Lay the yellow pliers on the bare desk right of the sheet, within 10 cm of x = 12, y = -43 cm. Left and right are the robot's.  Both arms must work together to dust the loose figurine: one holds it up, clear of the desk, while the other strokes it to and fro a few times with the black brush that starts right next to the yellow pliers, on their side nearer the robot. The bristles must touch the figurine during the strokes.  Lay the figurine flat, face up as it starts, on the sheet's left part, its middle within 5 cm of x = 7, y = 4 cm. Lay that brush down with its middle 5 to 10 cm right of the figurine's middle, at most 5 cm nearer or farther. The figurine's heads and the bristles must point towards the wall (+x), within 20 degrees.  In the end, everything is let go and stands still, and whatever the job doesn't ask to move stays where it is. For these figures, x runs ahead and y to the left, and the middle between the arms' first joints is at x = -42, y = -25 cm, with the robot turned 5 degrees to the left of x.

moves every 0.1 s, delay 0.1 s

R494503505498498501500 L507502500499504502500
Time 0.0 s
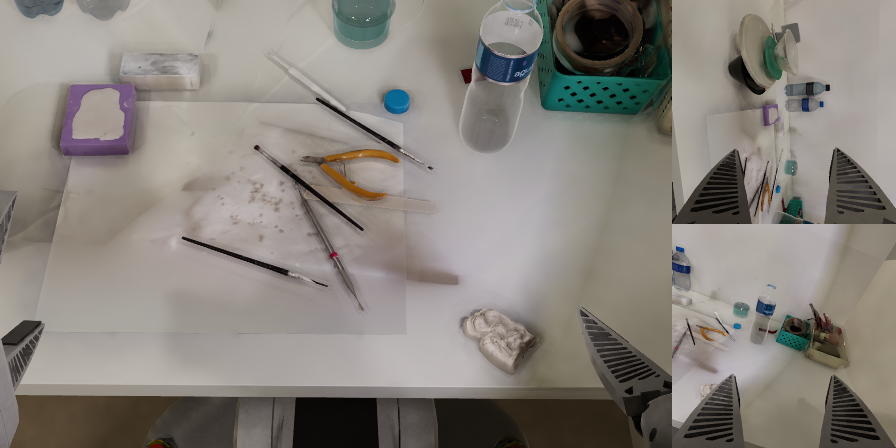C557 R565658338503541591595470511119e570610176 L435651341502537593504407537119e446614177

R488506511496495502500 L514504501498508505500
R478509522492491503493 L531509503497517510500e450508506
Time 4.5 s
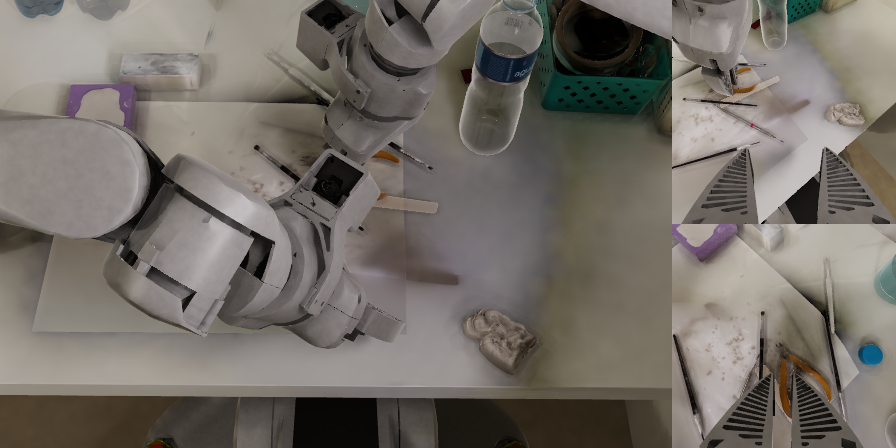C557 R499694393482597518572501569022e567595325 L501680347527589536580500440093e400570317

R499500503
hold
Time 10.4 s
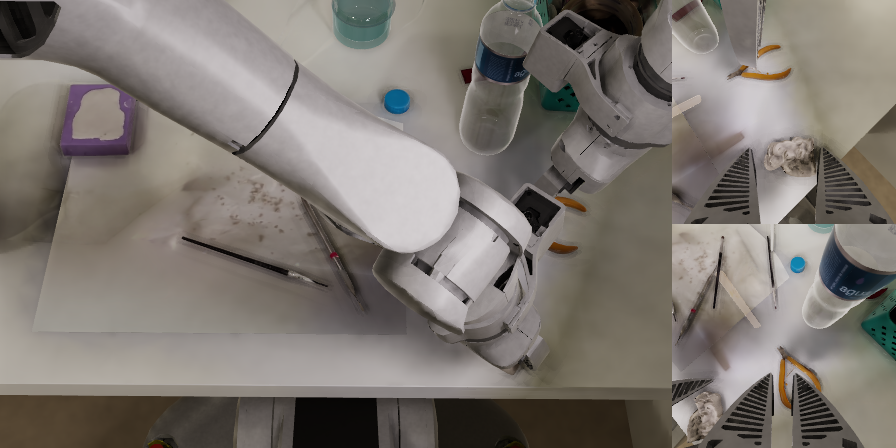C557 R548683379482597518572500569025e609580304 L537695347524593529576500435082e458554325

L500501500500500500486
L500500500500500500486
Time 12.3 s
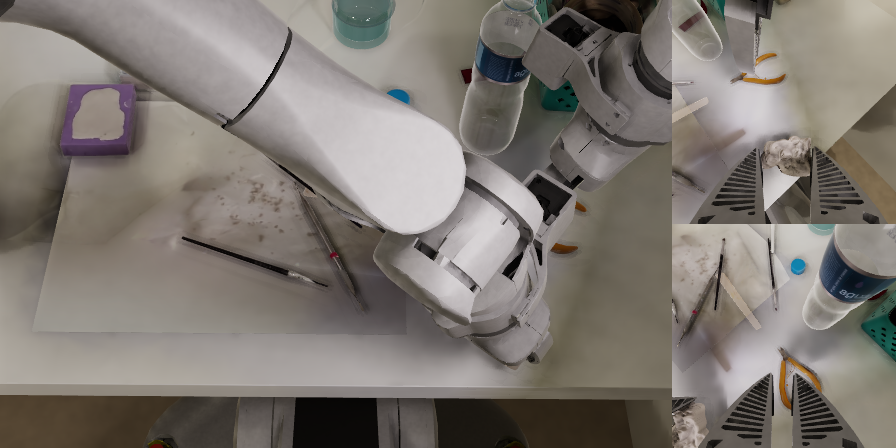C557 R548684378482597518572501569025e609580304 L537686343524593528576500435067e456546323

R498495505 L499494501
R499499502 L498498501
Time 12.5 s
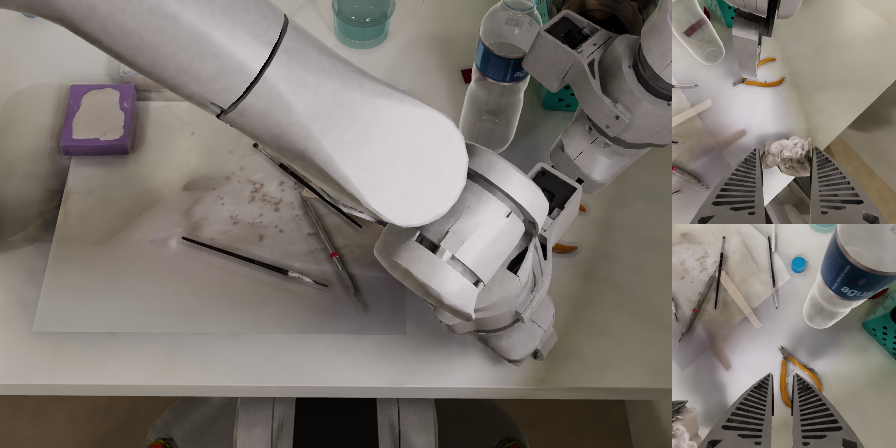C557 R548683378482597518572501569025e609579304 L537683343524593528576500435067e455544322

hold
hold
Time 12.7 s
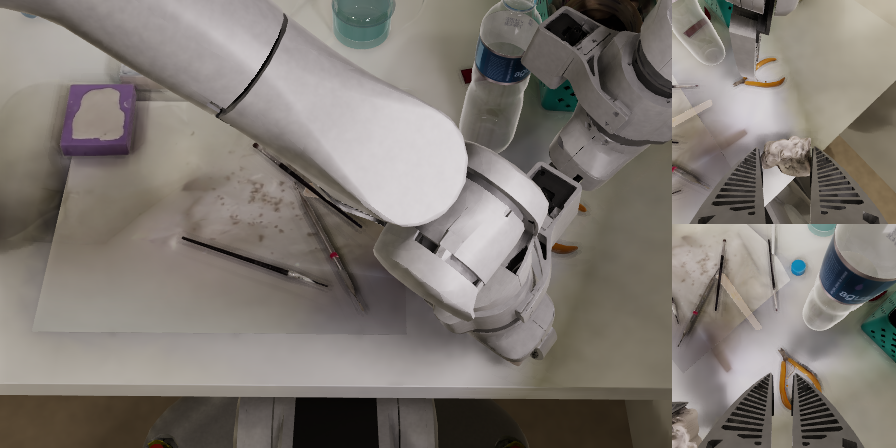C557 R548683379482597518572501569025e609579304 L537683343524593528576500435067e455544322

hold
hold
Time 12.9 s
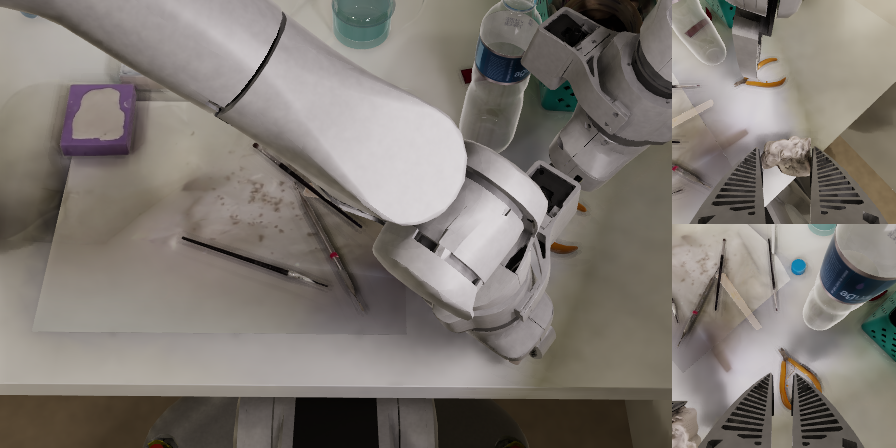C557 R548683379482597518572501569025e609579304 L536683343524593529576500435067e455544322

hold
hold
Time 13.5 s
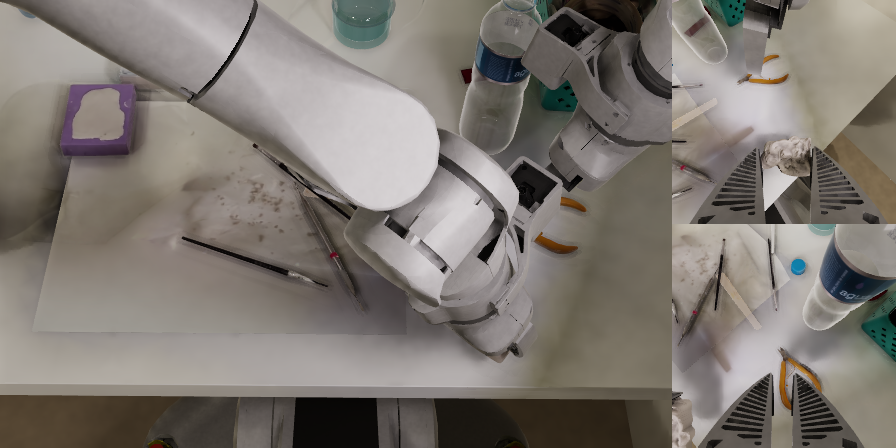C557 R548683379482597518572501569025e609578304 L531683344525593526571500430067e450541322

R498500500 L438496517499519502490
R496500500 L437495518499519502490e445491493
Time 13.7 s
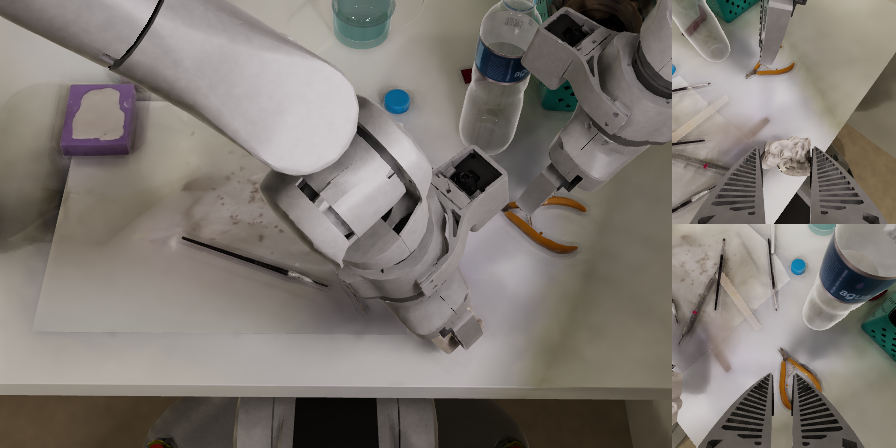C557 R548683379482597518572501569025e609578304 L520683347527594522561501421067e442538321

R481499502502500501500 L436496517499518503490e446496491
R467499504503500502500e491499510 L434498516498518503490
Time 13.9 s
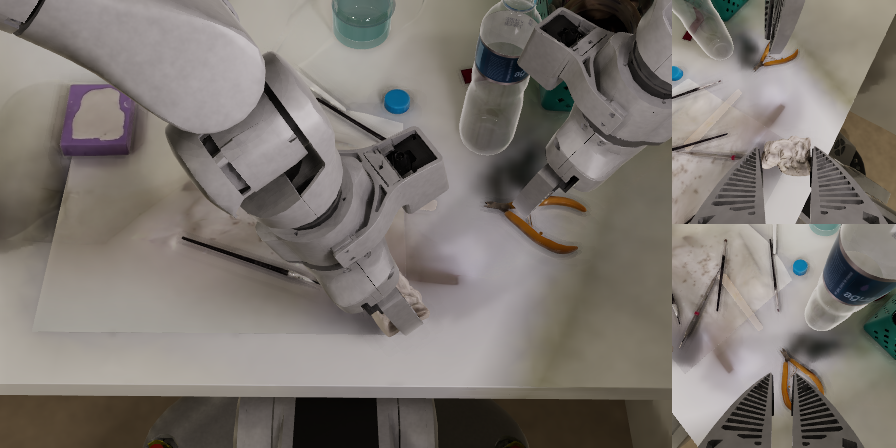C557 R546683379481597518572501569025e608578305 L507682351529594518548502412067e431536320

R452500504503498503500 L436498516498520503490
R446500505504498503500 L438498517498520503490
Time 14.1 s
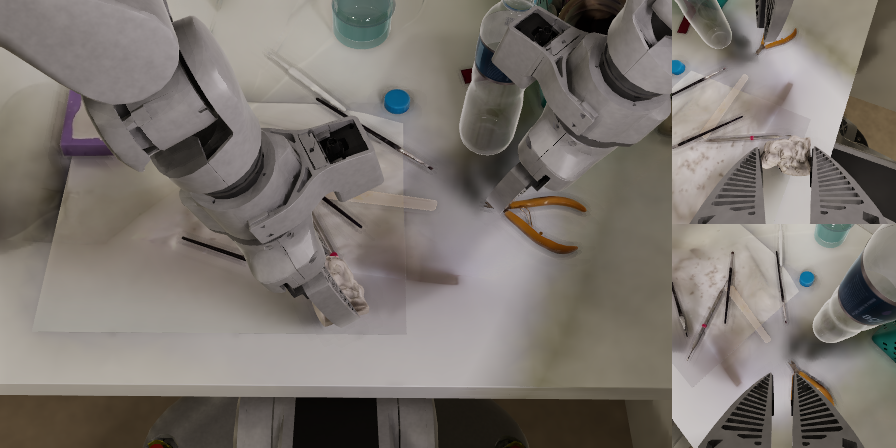C557 R538683380479596520573501569025e606578307 L494682354529595512534502406067e423536317

R445503504504498503500 L440500515498522503490e469504489
R447506503504498503500 L444500516499524502490e473507492
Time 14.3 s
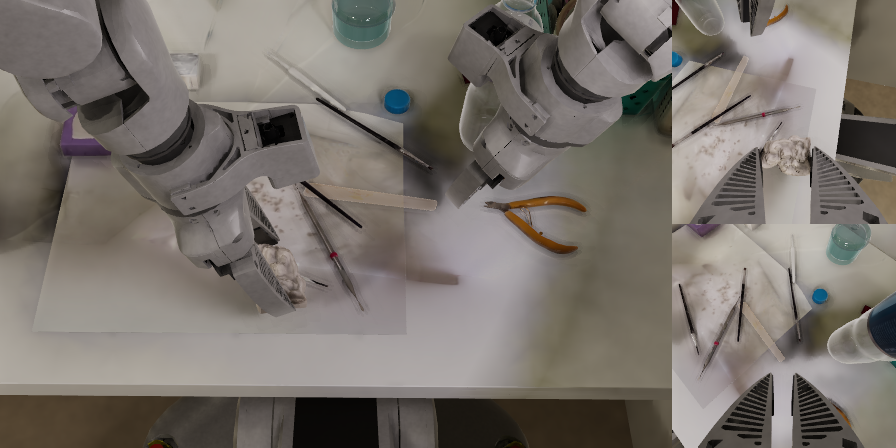C557 R530682381478595522572501569025e604578309 L484683356527596507522501402067e418535316

R449508503503498504500e480521513 L443502513498524502490
R450509503503498504500e480525512 L445501513498525502490
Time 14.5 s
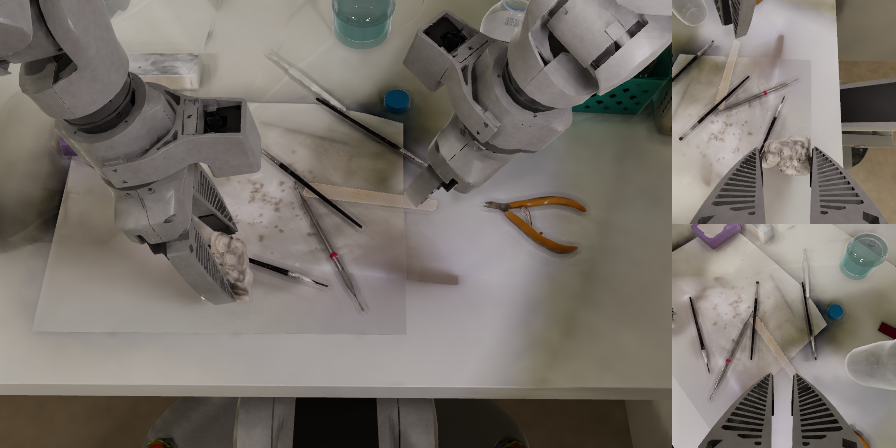C557 R517683382474593526571500570025e599581313 L468683360525597500499500400067e412537314

R458514498502499503500 L447500514499524502490
R459511499502499503500 L448501513499524502490
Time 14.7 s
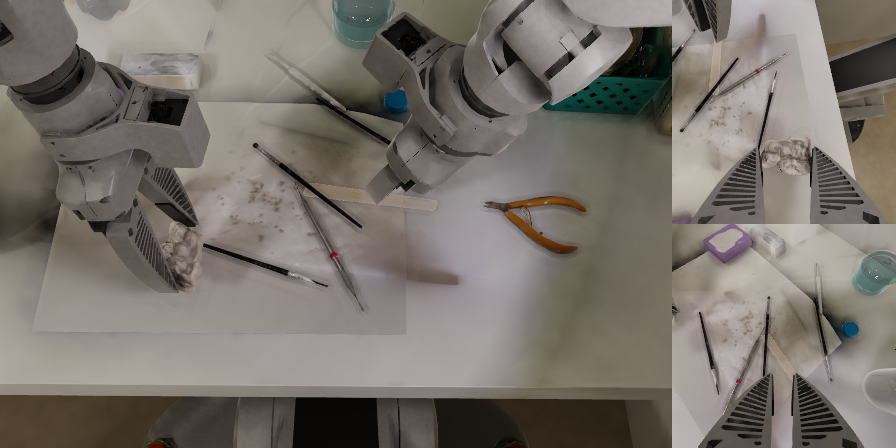C557 R508685383472592527570500571025e595586316 L457683363523597495480499402067e410539314

R472505501 L461503508498518502490
R484503500 L474503503498511501490e494514503
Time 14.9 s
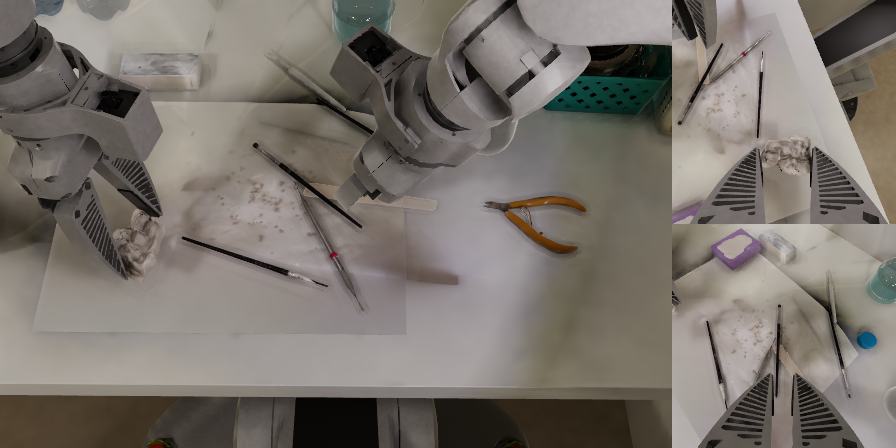C557 R501687383470591528570501571025e592588317 L447683366520598491465498406067e408541314

R493501501 L487503499499506501490e494509501
R497499501 L495503498
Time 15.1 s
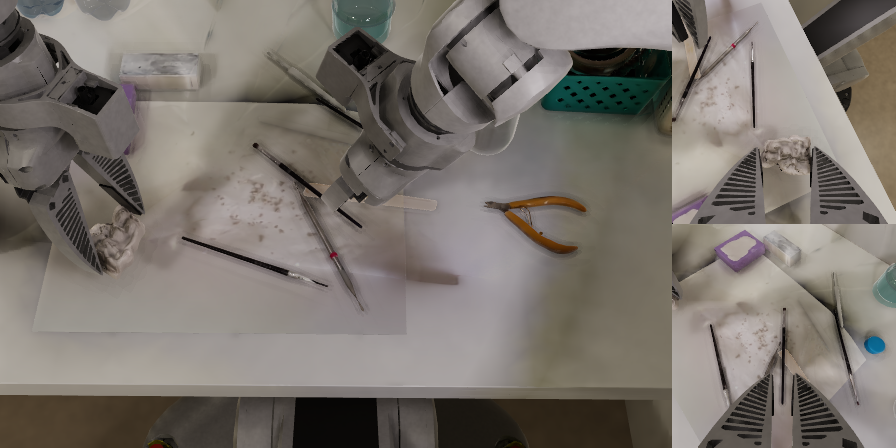C557 R498687383470591528570501572025e590588318 L443684367519598489459497409067e408543315

R499499501 L498502498
L498501498
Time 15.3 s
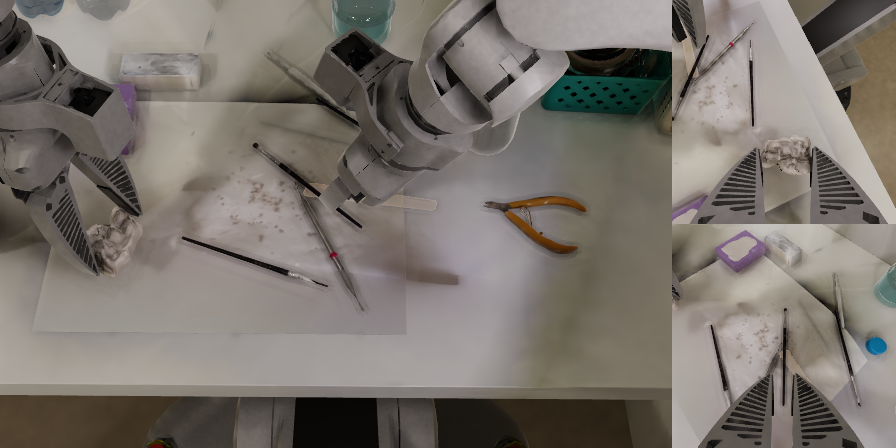C557 R498687383470591528570501572025e590588318 L443684367519598489459497409067e407544315

L498501498
L498501498
hold
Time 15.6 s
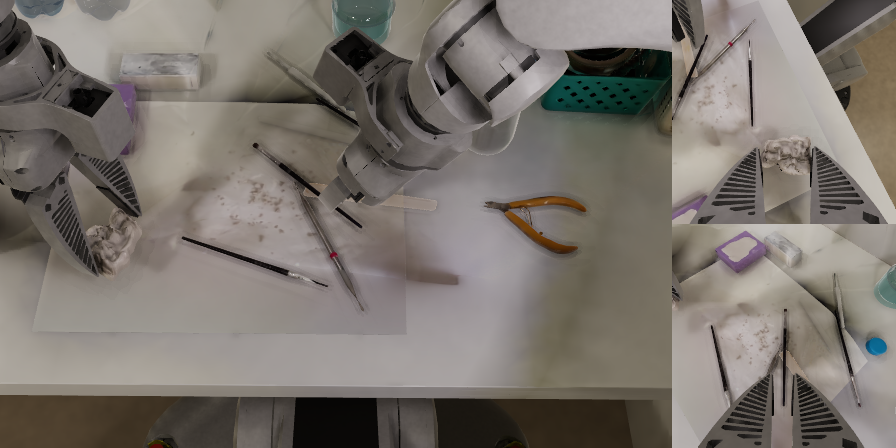C557 R498687383470591528570501572025e590589318 L442684366518598489458497409067e407544315

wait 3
R498503502501500500495
R496507505501500500495
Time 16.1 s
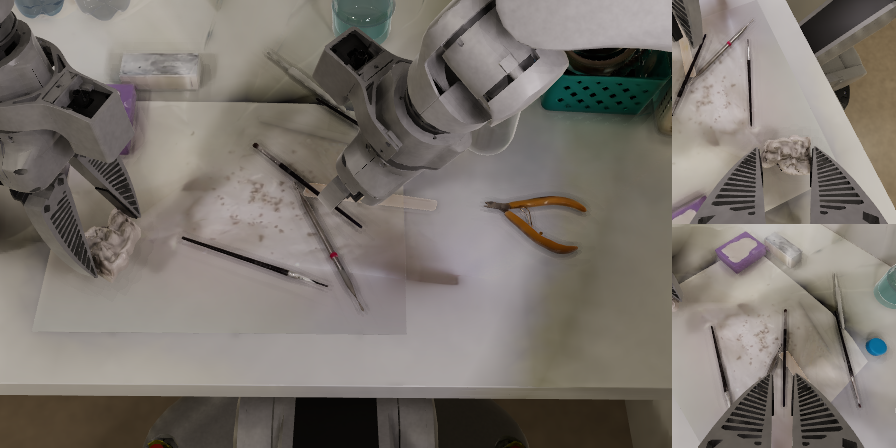C557 R498687383470591529570501571024e590589318 L442684366518598488458497409067e407544315

R493512508501500500492
R492516508500500500495
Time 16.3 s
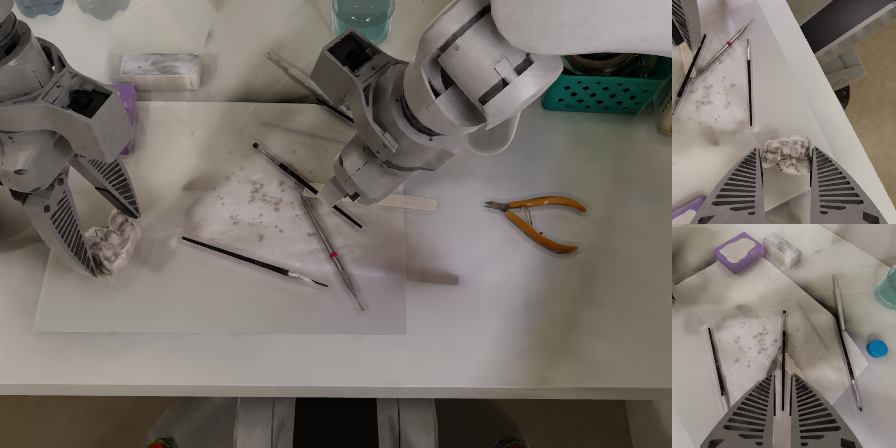C557 R497689385470591529570500571019e589590319 L442684366518598488458497409067e407544315

R494514504
R497511501
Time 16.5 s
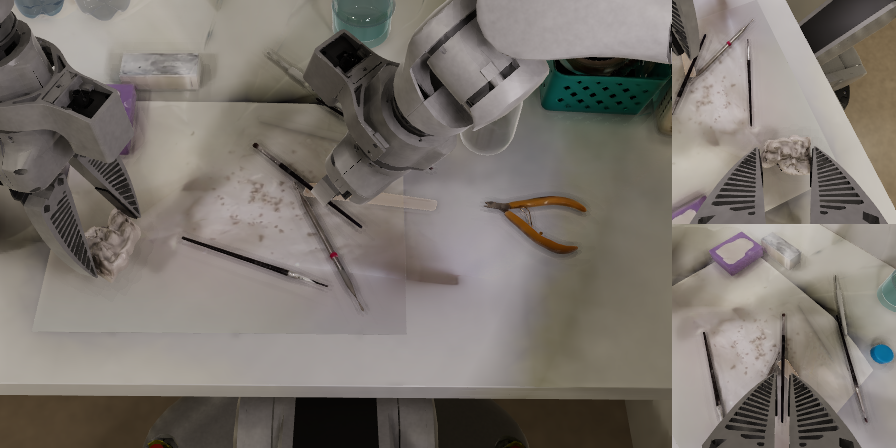C557 R495691386469590530570501571015e587591319 L442684366518598488458497409067e407544315

R500508500500500500495
R501507500500500500495
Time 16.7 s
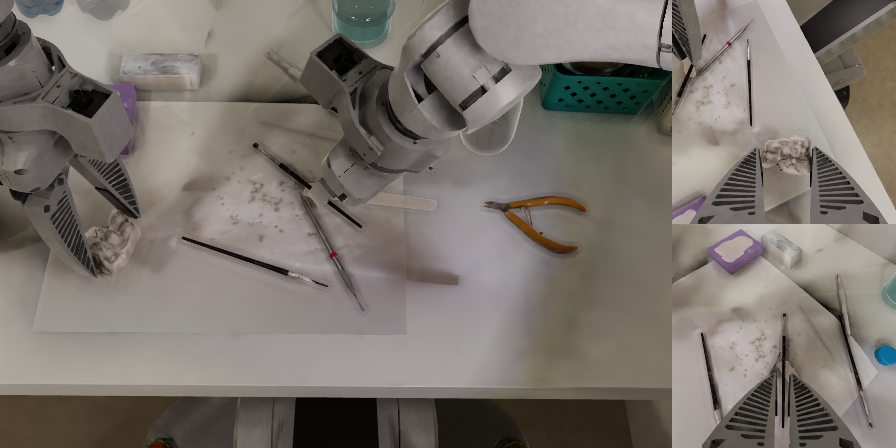C557 R494692387469590530570501571014e586592320 L442684366518598488458497409067e407544315

R502506499
R502505499
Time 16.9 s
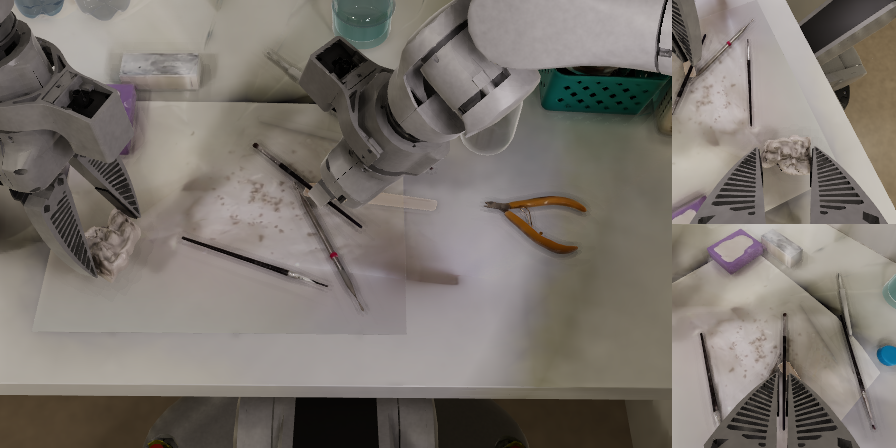C557 R494693387469590530571501571010e586593319 L442684366518598488458497409067e407544315

R502505499
R502505499
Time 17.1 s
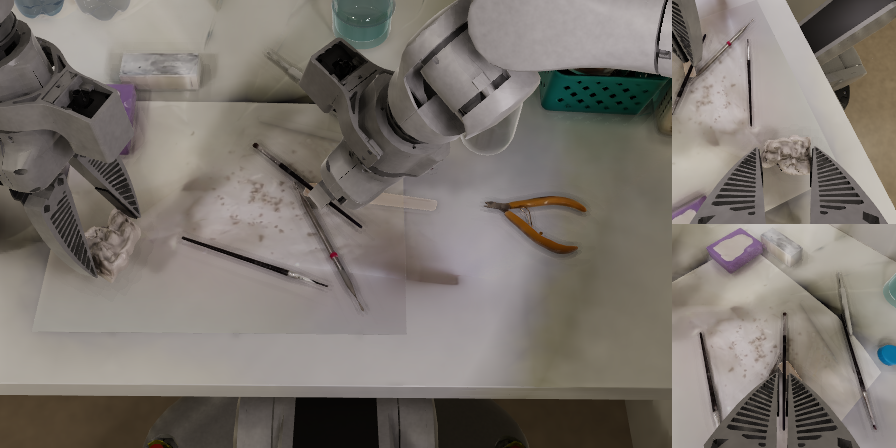C557 R494694387469590530571501571010e586593319 L442684366518598488458497409067e407544315

R502506499
R502506500
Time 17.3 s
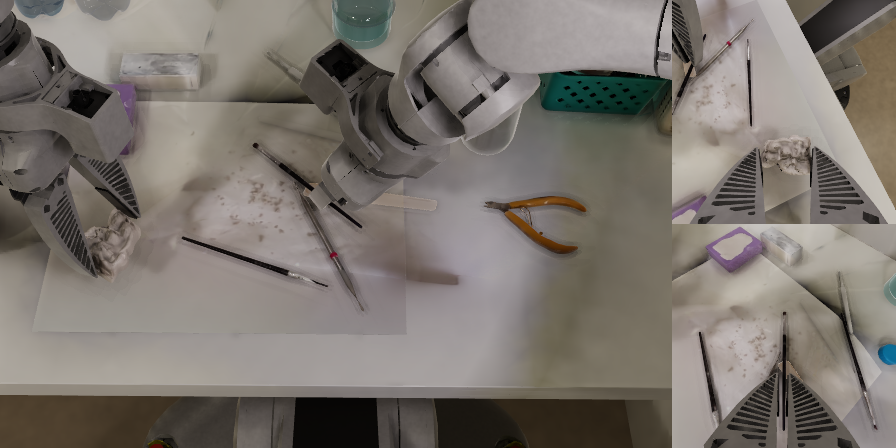C557 R494694387469590530571501571010e586593319 L442684366518598488458497409067e407544315

R502505499
R502503499
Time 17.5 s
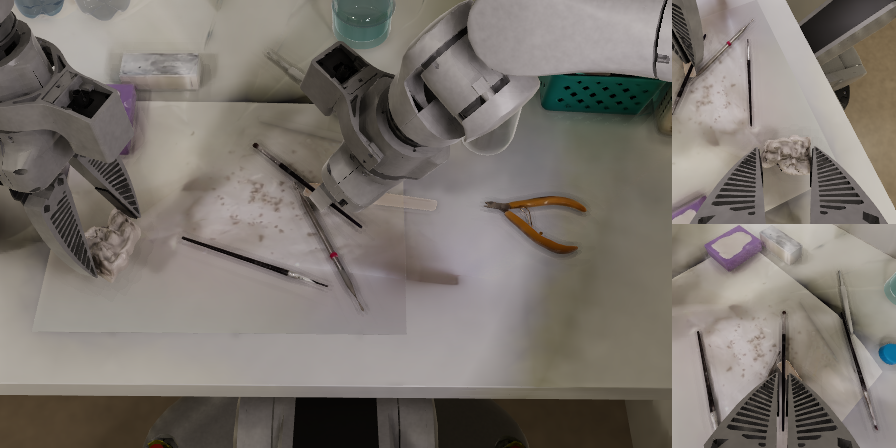C557 R494695387469590530571501571010e585593319 L442684366518598488458497409067e407544315

R502503499
R501503499
R501502499
R502502499
R502502499
R501502499
R501501499
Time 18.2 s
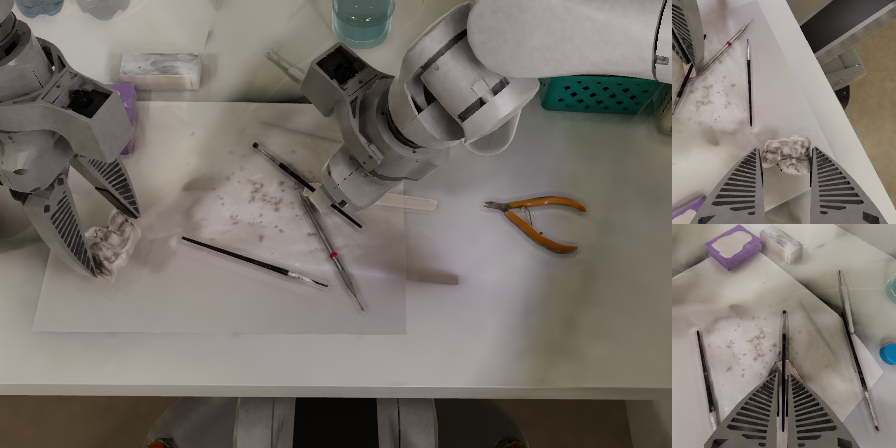C557 R494695387469590530570501571010e585593319 L442684366518598488458497409067e407544315

R502501499500500499490
R501501499500500499490
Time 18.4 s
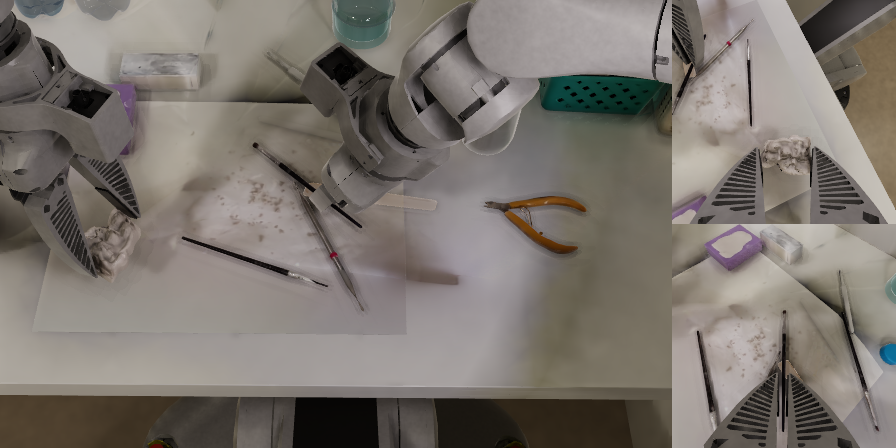C557 R494695387469590530571501571007e585593319 L442684366518598488458497409067e407544315

R500501499
R500500499
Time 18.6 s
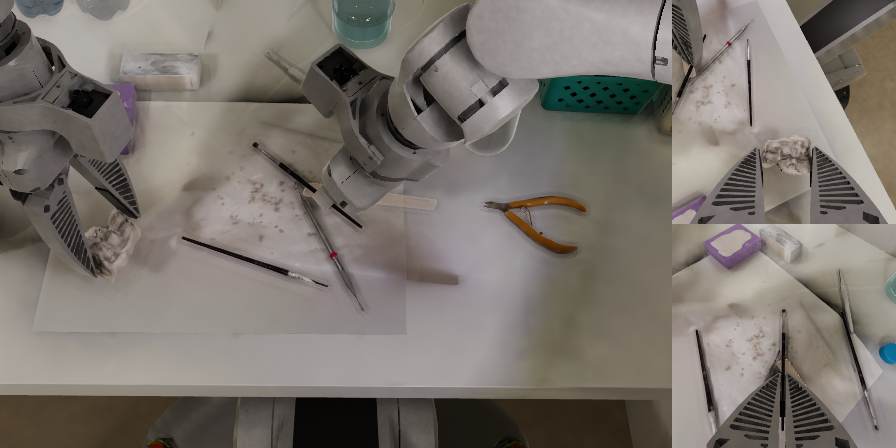C557 R494695387469590530570500571003e585593319 L442684366518598488458497409067e407544315

R500500499
R501498499
R501495499
R504486496
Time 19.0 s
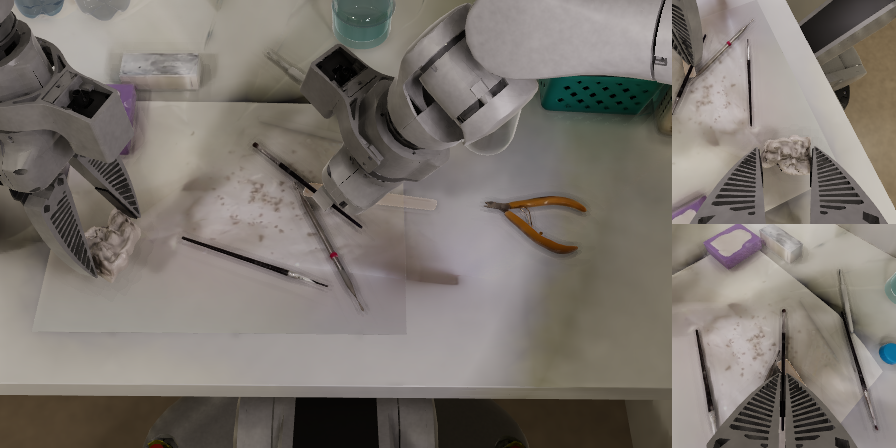C557 R494695387470590530570500571003e586593319 L442684366518598488458497409067e407544315

R507478495
R501472486501496499497
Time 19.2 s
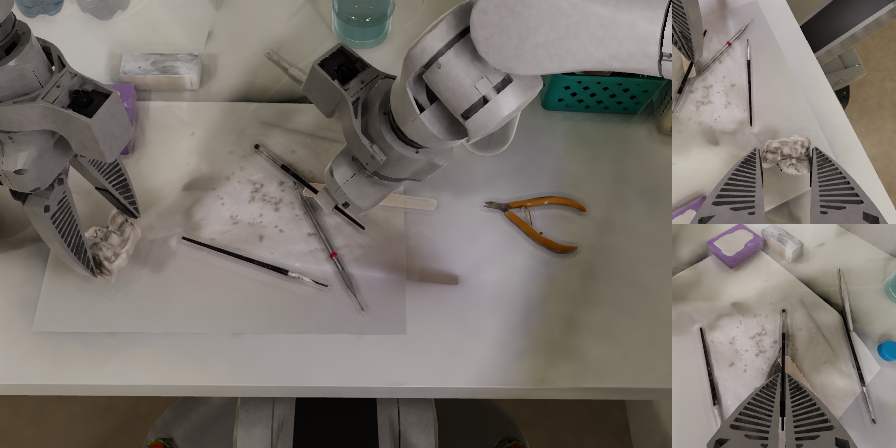C557 R495693385470591529570500571003e587592319 L442684366518598488458497409067e407544315

R493470476502491498497
R483471467502488498497
